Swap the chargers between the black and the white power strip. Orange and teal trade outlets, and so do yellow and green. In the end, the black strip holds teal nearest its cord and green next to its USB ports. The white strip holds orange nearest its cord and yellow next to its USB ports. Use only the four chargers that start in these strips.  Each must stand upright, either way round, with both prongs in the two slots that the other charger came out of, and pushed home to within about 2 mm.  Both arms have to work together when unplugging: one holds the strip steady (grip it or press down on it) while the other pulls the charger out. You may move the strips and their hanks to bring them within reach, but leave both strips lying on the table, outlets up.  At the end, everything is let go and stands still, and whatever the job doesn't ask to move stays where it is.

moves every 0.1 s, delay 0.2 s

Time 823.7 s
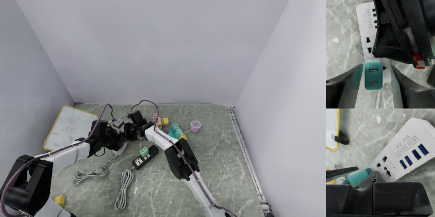C548 R440706373422560518562570535000 L441700368534571561588498453048

R548600466480503471500 L495508498
R551604465480503469500 L495508498
R554608462479503468500 L495508498
R554607462479503468500 L495508498
R553607462479503468500 L495508498
R553607462479503468500 L496507498
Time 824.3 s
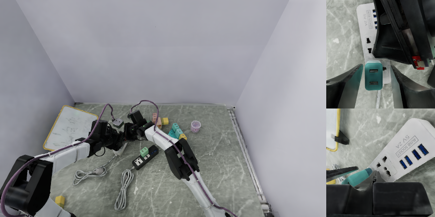C548 R440706373422560518562570535000 L441700368535571561588498453048

R553607462479503468500 L497504500
R553607462479503468500 L498502501
R553607462479503468500
R553607462479503468500
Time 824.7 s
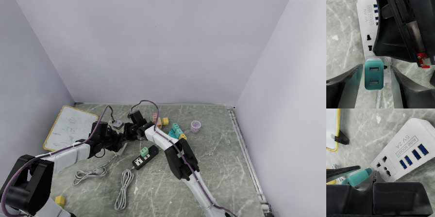C548 R440706373422560518562570535000 L440702367533572561589498454048

R553607462479503468500
R553607462479503468500
R553607462479503468500 L499501500500500501460
R553607463479503468500 L499500500500500500460
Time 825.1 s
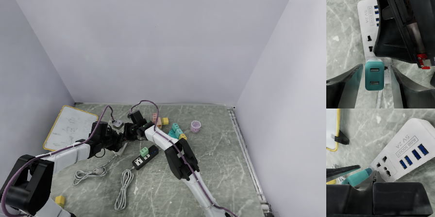C548 R440706373422560518562570535000 L440701368533571562589499454048

R553607462479503468500 L500500500500500500463
R554607463479503468500 L502500499499501499474
R554607463479503468500 L502500499499501499474
R554607462479503468500 L502500499499501499474
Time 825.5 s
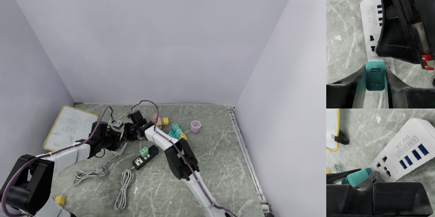C548 R440706373422560518562570534000 L439702368531571563589500455027

R553607462479503468500 L502500499
R553607463479503468500 L502500499
R554607463479503468500 L502497501501500499490
R553607462479503468500 L503495503
R553607462479503468500 L504486510506498497490
R553607462479503468500 L506477516510496496490
R554607463479503468500 L507468522513494495490
R553607462479503468500 L508460527517493494490
R553607462479503468500 L509451531520493493490
R554607463479503468500 L511443536523492492490
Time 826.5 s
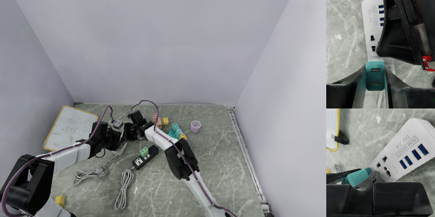C548 R440706373422560518562570534000 L439702368530572563591500458027

R553607462479503468500 L511437535523493492490
R553607462479503468500 L511432534522494493490
R554607463479503468500 L510428530520496493490
R553607463479503468500 L509425526517498494490
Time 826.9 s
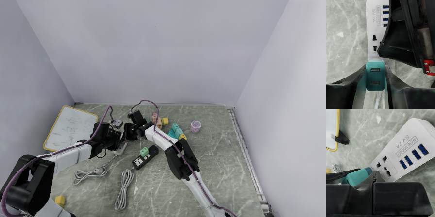C548 R440706373422560518562570534000 L439702368525572565593500463027

R553607462479503468500 L507419524517499494490
R553607462479503468500 L506417521518499495490
R550601465480503470500 L501440505513500496490
R547596468482503472500 L495469487505500499490
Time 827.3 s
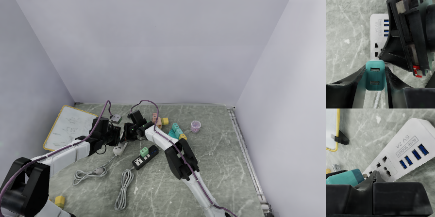C548 R440706374422560518563570534000 L440690373526566570594500466027

R534568478487502480500 L491486477
R521540488493501488500 L488491473
R516511493497501494500 L493492472501502500490
R512482499501500500500 L500490473501505500490
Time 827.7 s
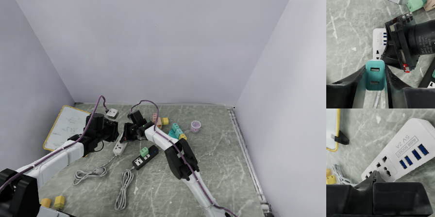C548 R440706374422560518563570534000 L440681371527561574594500466027

R530467496500502499500 L517492474499511501490
R546451494501504500500 L531494473497516503490
R573441493502509500500 L546498471495522504490
R591431498505513502500 L553498469494526505490
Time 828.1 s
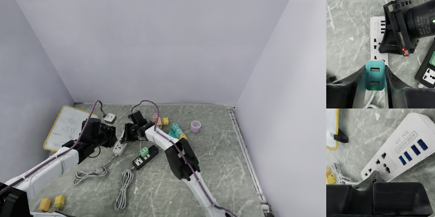C548 R442706371424562517564570532000 L440681363530563572593499463027

R602430501508516504500 L555496472495527505490
R603434503509516504500 L555495475495527505490
R602444500509516504500 L548502477495524505490
R601452496507515502500 L541507479495521504490
